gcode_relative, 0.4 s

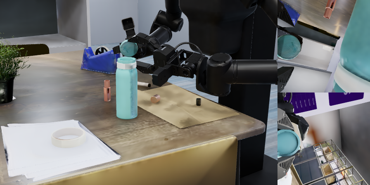R 324 -49 198, 54 81 21, 83 -49 -25, 62. L 328 -23 188, 35 -93 6, 28 16 95, 90. Camera 1021 1168 462, -50 -82 -30, -85 52 0

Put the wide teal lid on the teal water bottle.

T1 G91 G1 X0.0 Y0.0 Z0.0 A0.0 B0.0 C0.0 S21.2
T2 G91 G1 X4.5 Y-13.2 Z0.9 A-0.3 B0.2 C0.0 S81.5
